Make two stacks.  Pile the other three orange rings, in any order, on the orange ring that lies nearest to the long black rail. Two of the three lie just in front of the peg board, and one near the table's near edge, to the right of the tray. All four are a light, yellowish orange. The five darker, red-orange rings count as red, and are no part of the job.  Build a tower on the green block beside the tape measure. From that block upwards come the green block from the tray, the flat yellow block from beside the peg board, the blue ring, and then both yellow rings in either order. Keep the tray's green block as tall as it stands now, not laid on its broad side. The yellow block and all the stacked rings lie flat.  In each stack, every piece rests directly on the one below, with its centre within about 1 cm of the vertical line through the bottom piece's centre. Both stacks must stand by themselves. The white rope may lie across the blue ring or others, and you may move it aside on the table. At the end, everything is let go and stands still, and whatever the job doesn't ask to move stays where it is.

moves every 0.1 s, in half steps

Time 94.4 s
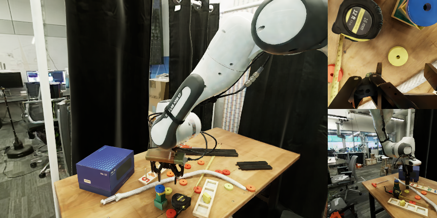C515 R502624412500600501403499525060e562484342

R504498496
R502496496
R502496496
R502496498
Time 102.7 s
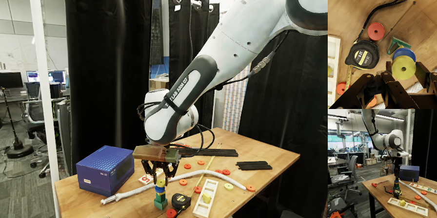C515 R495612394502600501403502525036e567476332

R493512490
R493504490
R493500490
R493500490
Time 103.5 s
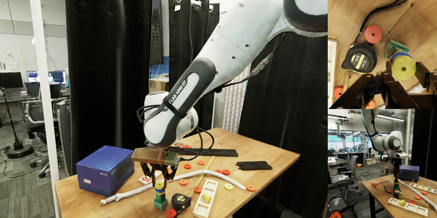C515 R494613393501600501403501526036e566477332

R504496498498500500525
R504494500498500500525
R504492500500500500518
R510468499500502500510
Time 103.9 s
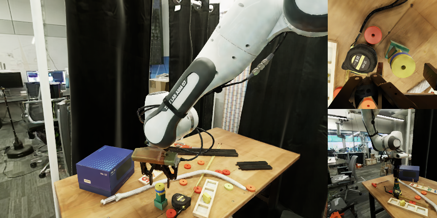C515 R494613393500600500403500526060e567476332

R516444495500506500500
R554442507498518500500
R593448519498530498500
R626474533498538496500
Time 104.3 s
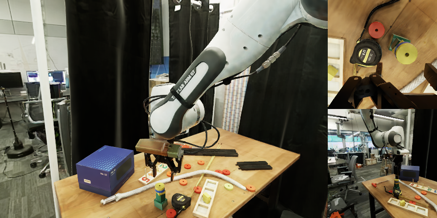C515 R500606395498600501406498535061e572473330

R642496538496542496500
R646514536496544496500
R640522536498546496500
R634524535500546498500
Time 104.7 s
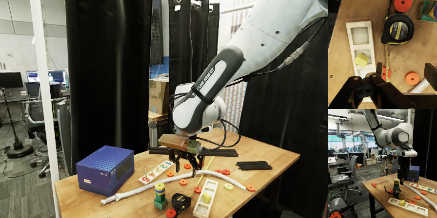C515 R519608401500600499415501553061e579471330

R632524537502546500500
R630524539502544500500
R630524539502544500500
R630522539502544500500
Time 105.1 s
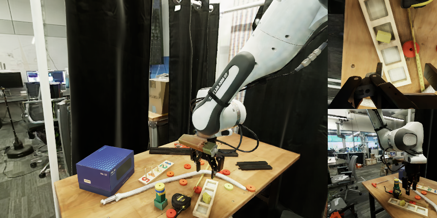C515 R542613408501600499431501573061e584470331

R628524541502546500500
R624530541502546500500
R620536543502544500500
R592546535502534500500
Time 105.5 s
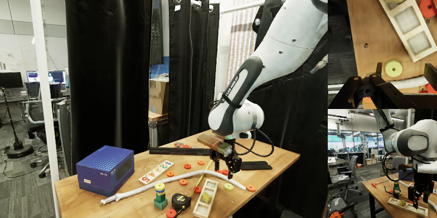C515 R560616412500600499448501585061e587470334

R568556530502526498500
R537546522502514498500
R517532519
R505518516
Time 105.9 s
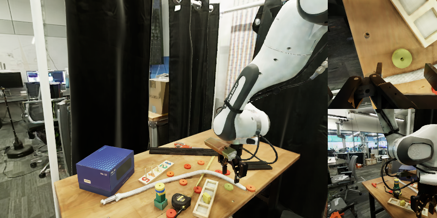C515 R568622414499600499459500591061e586472338

R499508516
R499504516
R499504516
R499504514
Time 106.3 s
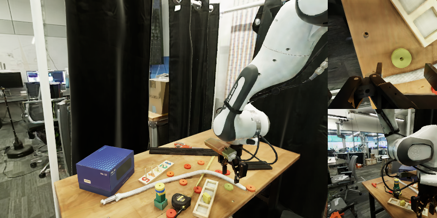C515 R568623415499600500459500591060e585472338

R499504512
R499504510
R500504506
hold
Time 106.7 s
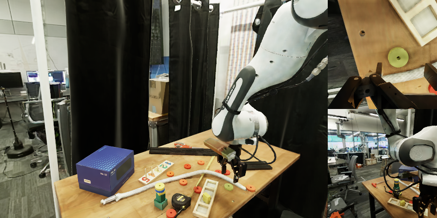C515 R568623416500600500458500591060e584473339

hold
hold
R500496498
R500496498
R500496498
R500496498
R500496498
R500496498
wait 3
